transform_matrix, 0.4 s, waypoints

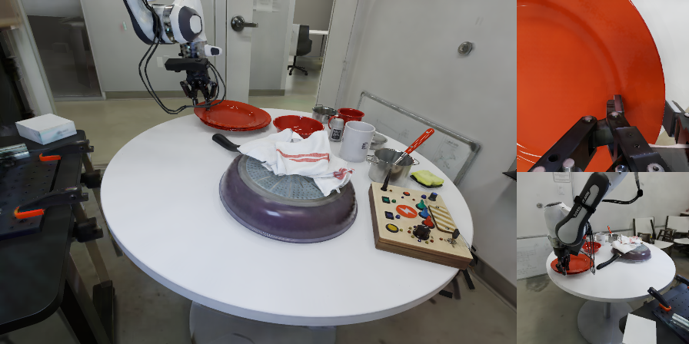R 559 345 43, 8 -6 -99, -78 62 -10, 38. Camera 315 -607 365, 39 76 -52, 90 -42 7
matrix: -0.623 -0.778 0.084 0.559 -0.782 0.620 -0.058 0.345 -0.007 -0.102 -0.995 0.043; gripper: 0.038

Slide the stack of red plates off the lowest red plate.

matrix: -0.617 -0.784 0.070 0.546 -0.787 0.614 -0.056 0.351 0.000 -0.090 -0.996 0.051; gripper: 0.062
